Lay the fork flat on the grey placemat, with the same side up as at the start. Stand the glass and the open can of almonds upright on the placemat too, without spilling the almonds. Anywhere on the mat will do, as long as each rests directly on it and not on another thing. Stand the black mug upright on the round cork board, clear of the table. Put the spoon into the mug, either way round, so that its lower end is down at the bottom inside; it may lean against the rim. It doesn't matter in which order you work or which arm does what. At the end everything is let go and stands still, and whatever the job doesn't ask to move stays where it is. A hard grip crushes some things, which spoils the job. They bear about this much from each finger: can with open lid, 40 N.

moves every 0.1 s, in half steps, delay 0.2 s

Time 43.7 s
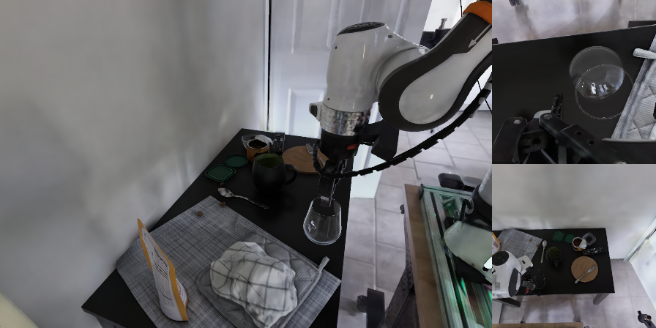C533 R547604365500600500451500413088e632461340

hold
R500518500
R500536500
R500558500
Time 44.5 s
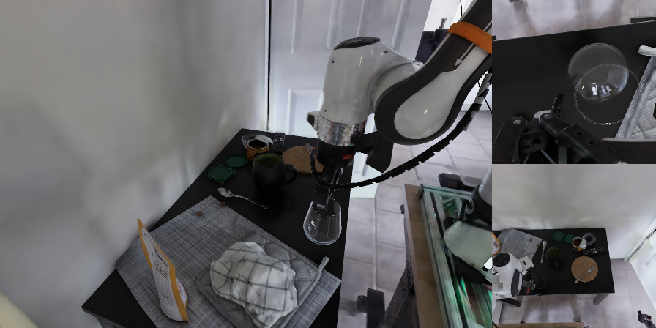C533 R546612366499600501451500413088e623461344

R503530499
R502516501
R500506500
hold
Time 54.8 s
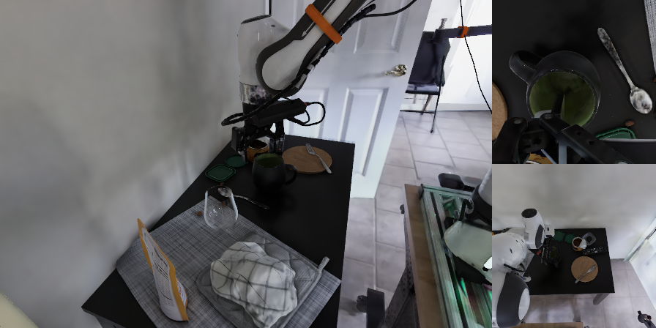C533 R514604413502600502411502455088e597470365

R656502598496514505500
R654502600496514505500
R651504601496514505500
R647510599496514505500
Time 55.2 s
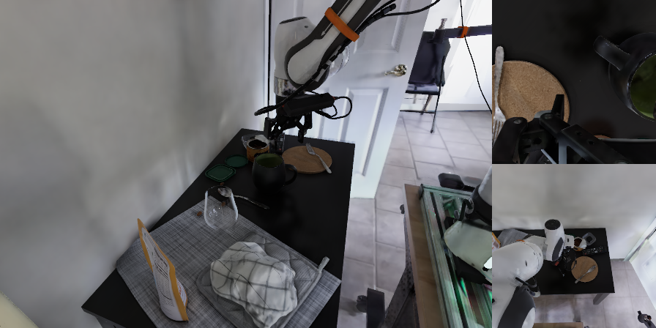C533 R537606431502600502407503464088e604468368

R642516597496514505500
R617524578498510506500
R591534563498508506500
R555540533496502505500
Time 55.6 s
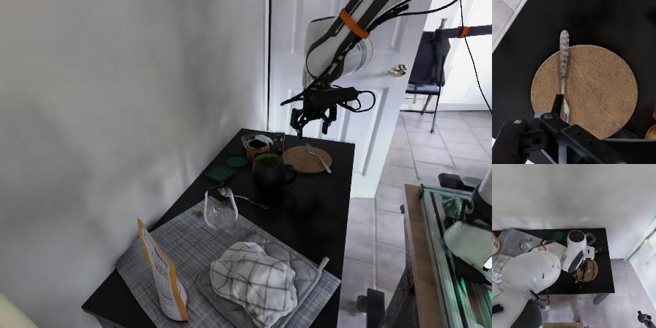C533 R559608449502600502404502473088e607468372

R531542515
R510528502496496505500
R501514498497496503500
R498504499
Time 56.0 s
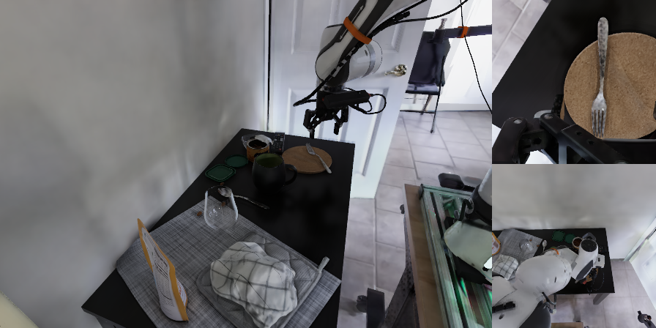C533 R566614454502600501403502475088e607470376

R496498498498496506500
R497496497498498506500
R500498496496498505500
R500498496
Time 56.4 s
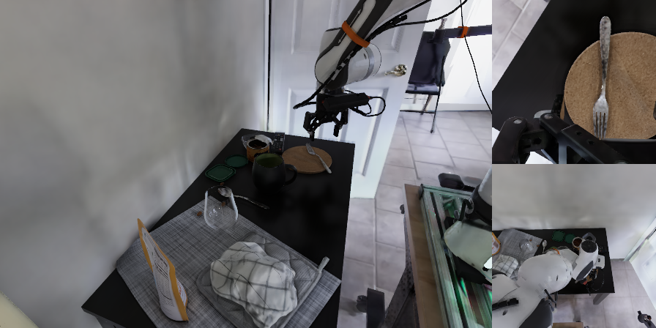C533 R566615454501600501403502475088e606471377

R502498496
R500498496
R500498496
R500498496
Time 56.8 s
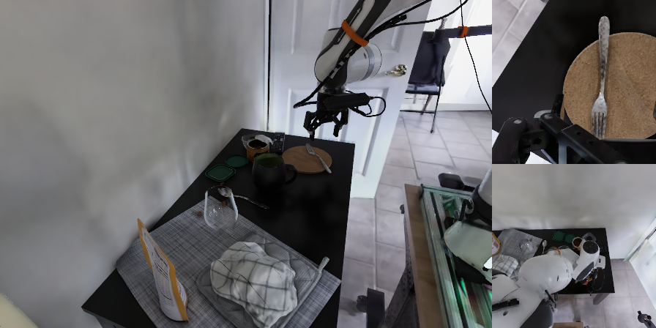C533 R566615454500600500403500474088e607471377

R500498496
R502496496
R502496496
R502496496
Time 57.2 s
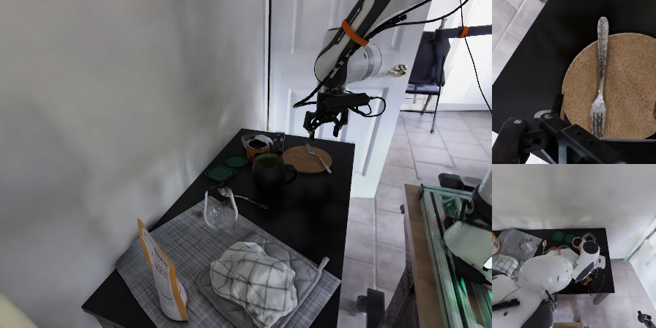C533 R566615454500600500403500474088e607471377

R502496496
R501496498
R501496498
hold
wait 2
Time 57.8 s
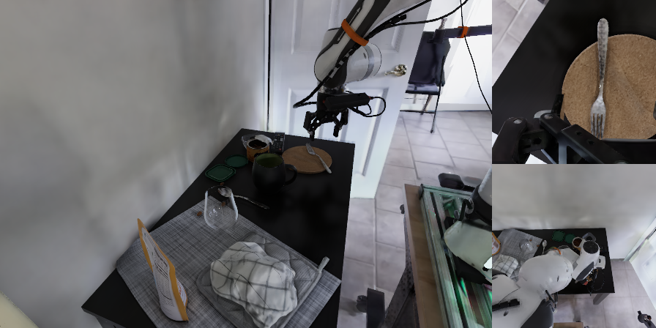C533 R566615454500600499403500474088e607470377

hold
hold
hold
R499516502501500498460
R497532503501500498460
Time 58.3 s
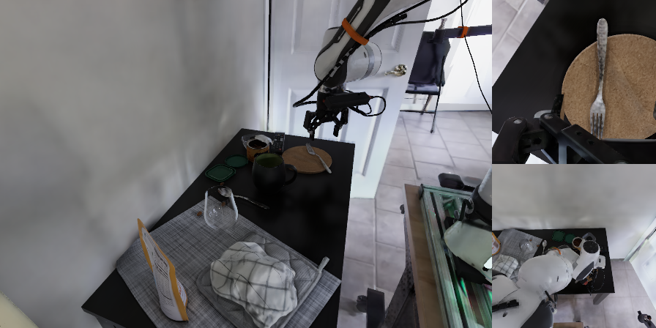C533 R566614454500600499403500474088e607470377

R494558504501500498460
R491582507503500499460
R489592511502500501466
R488594513504500502476
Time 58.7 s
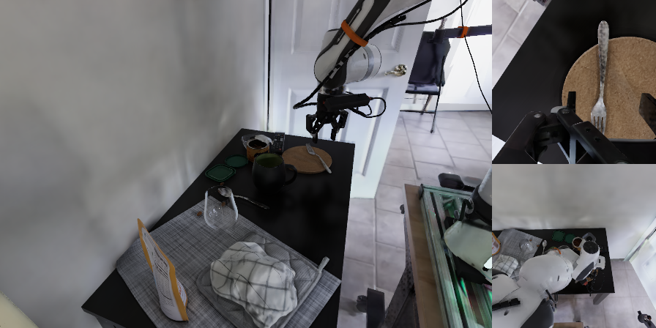C533 R566617453501600498403500474057e605472379

R491580516504498502485
R492566520506498502495
R492548520
R492538520
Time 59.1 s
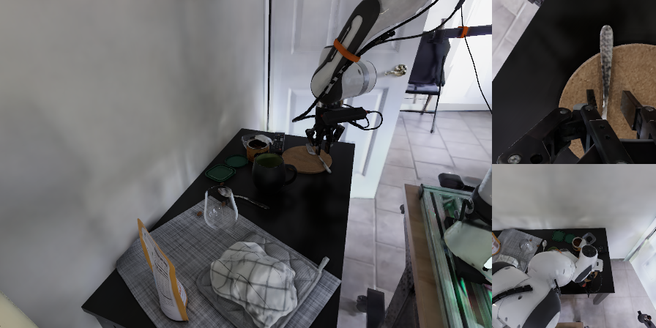C533 R566628452501600498403500475032e601476384

R491528518
R491522516
R491518516
R492516514
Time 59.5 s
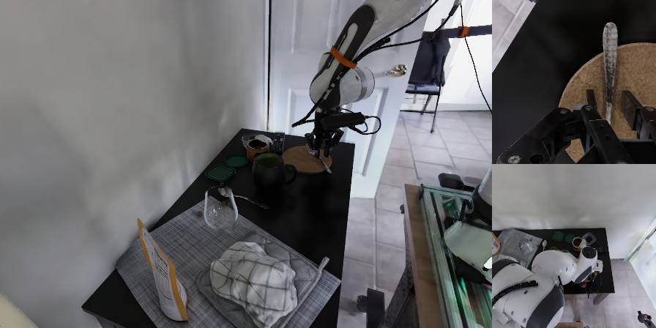C533 R566630453501600498403500475032e600478386

R494516515
R494518515
R495516511
R497514507
R498508506
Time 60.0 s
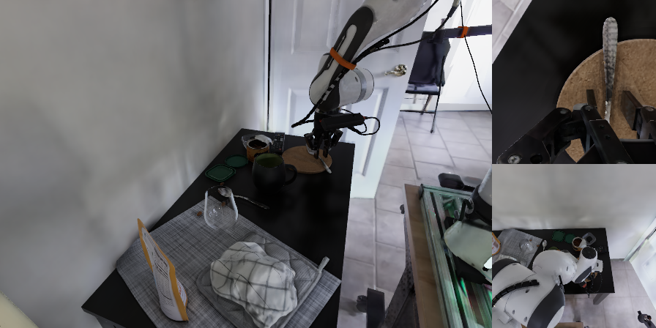C533 R565631454500600500403500474032e599478387

hold
hold
R500496500
R501496498
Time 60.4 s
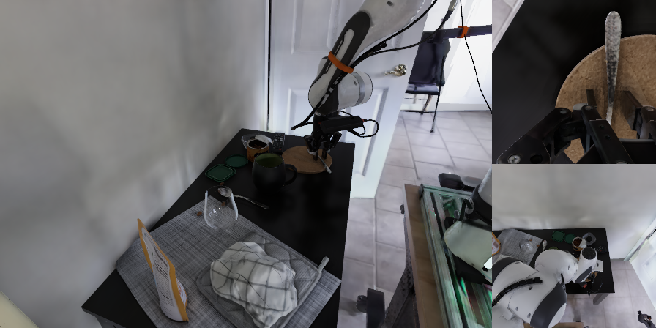C533 R565633455500600500404500474032e599479388

R502496496
R502496496
R502496496
R502496496
R502496496
R502496496
R502496496
R502496496
R502496496
R502496496
R502496496
R502498496
R502498496
hold
R501500498498500499467
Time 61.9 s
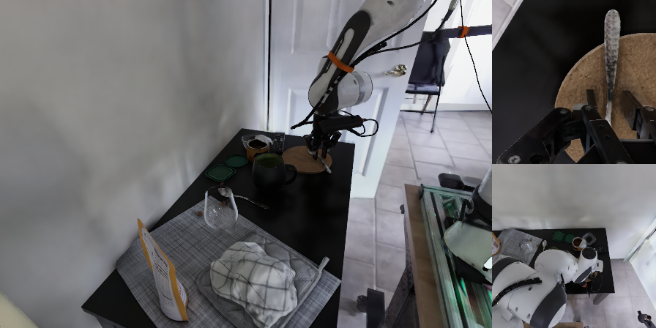C533 R565632455500600501403500474032e599479388

R501500498498500499467
R501500498498500499470
R501500498498500499480
R500500500498500499489
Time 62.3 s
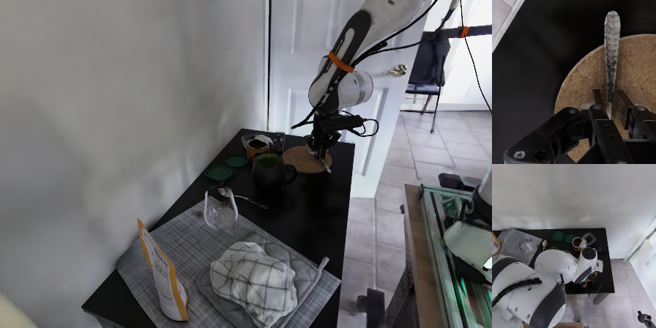C533 R565632455500600501403500474011e599479387

R500500500498500499493
R500496500500500500493
R499490502500500500493
R499472502
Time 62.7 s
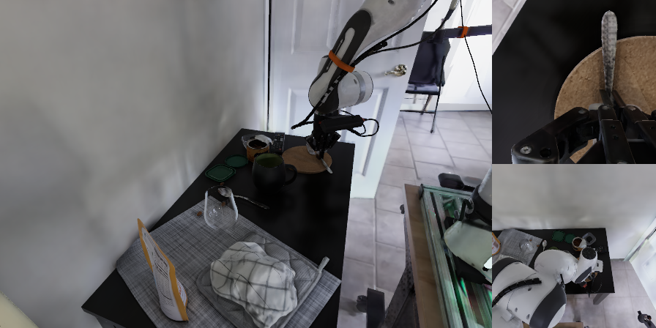C533 R565632454500600500403500474007e599479387

R499452502
R499438502
R503432503
R506442502
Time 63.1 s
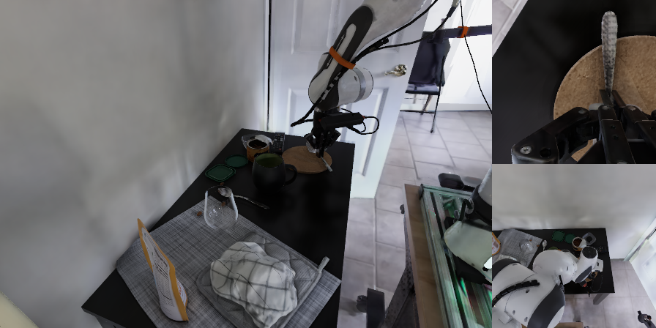C533 R564628454499600499403499474006e601477385

R509456499
R510474497
R510488497
R509498499
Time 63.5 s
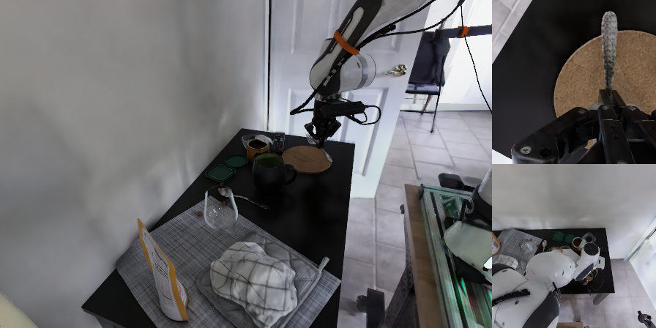C533 R564620454498600499403498474006e604474381

R508500501502498494493
R507500503502498494493
R503500503
hold
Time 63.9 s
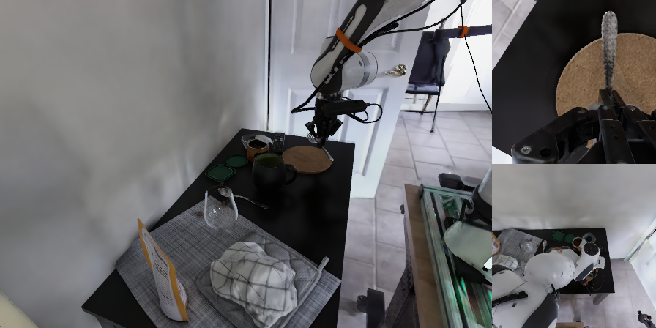C533 R565620454499600499404499473006e604473381

hold
hold
hold
hold
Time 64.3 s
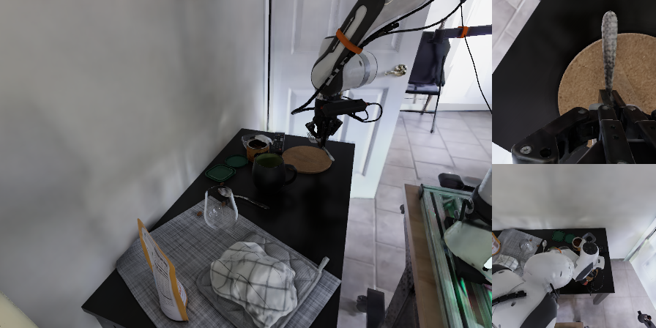C533 R565620454500600500404500473006e604473380

hold
R486476488500488500493
R470450473500476500493
R431430435500460500493
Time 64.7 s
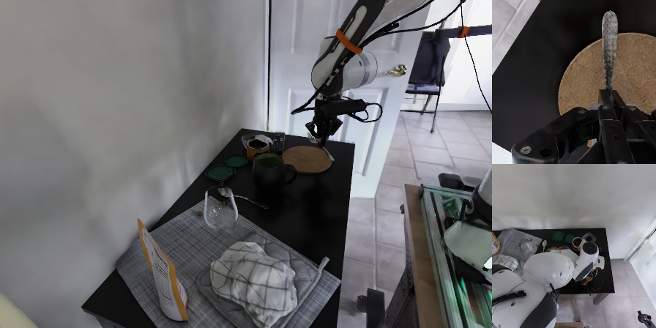C533 R565620454501600500404500473006e604472379

R400418405500446500493
R379422377499438502493
R374432364497436501493
R377442363497436501493
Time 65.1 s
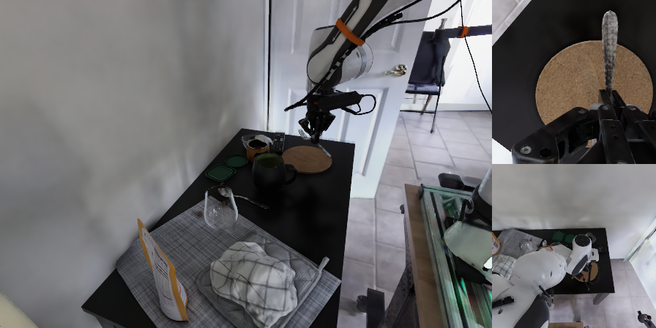C533 R552610444502600500411502454006e605469373

R380450367498436499493
R380454371498438499493
R377454374498438499493
R372452379498438499493
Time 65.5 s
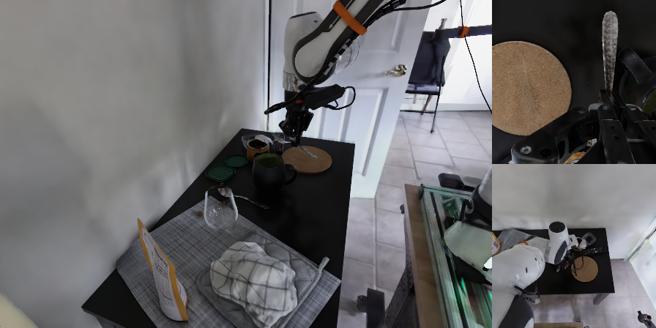C533 R533602423502600500429502430006e606466364

R367452381498436499493
R365452382498436499493
R362456383496436498493
R359460384496436498493
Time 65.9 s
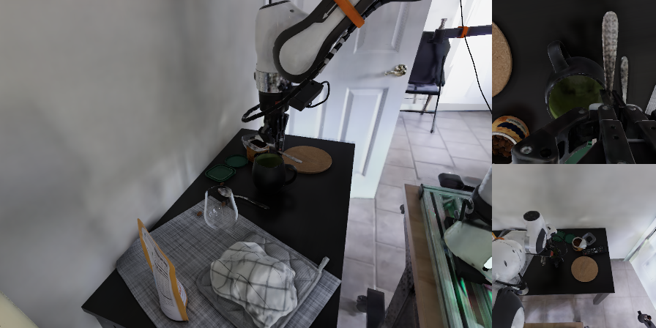C533 R514594403503600501452502412006e604466359

R355466385494436498493
R351470383494438498493
R347472381494438498493
R344482380494434498493
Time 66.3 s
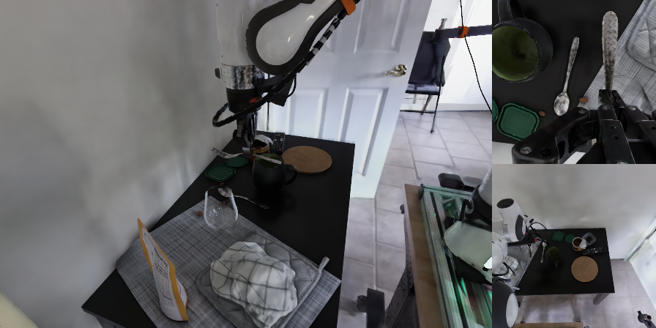C533 R496586384503600502480503402007e598468356

R341490377495430496493
R345530383493432495493
R348568386493434495493
R375626414493452497493
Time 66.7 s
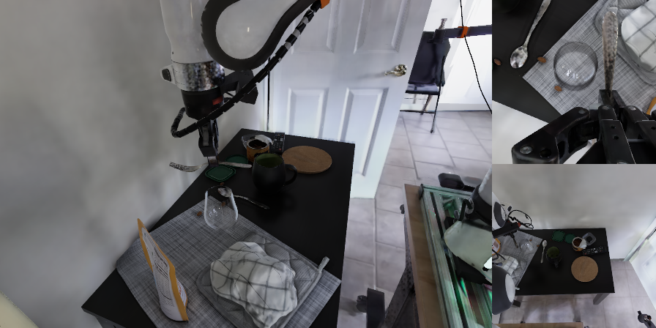C533 R477581365504600504511504401007e587474356

R400670438493470497493
R429696467492484499493
R445706486492490503493
R458690498494494504493
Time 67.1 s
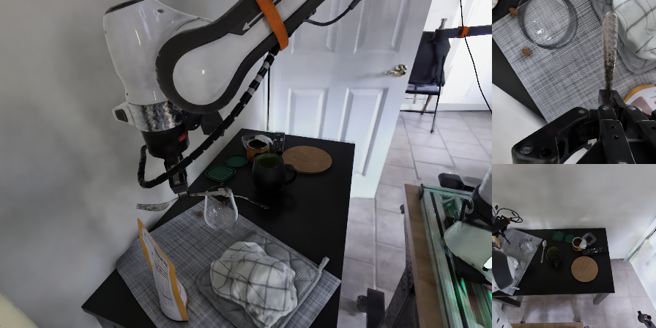C533 R466599354507600504528502404007e572485356

R464668498495496507493
R466626495495496507493
R466592493495498507493
R469560492495498507493
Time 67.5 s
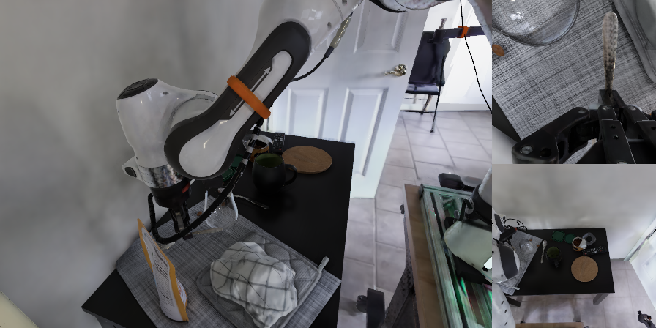C533 R464625354508600503530501405006e562497358

R468542493497498507493
R470532494497498507493
R474528494497498507493
R474524494497500507493
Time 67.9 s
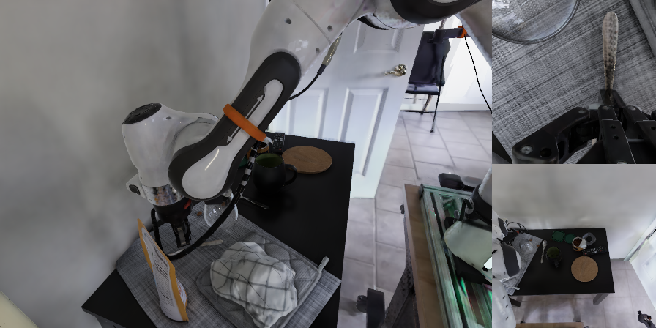C533 R463631354508600503531500405006e559501358

R476520495497500507493
R476518495497500507493
R478516495497500507493
R479516494495500507493
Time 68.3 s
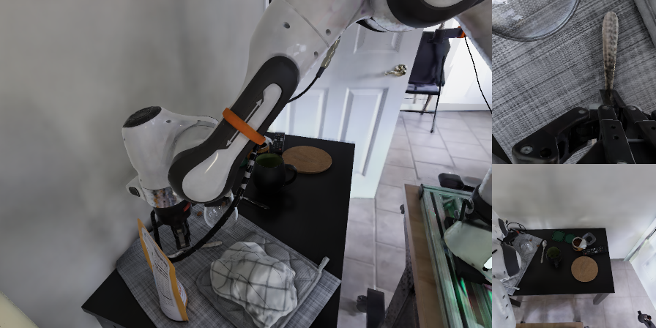C533 R463632354507600503531501405006e559502358

R483516495
R489512495
R493508497
R497506497
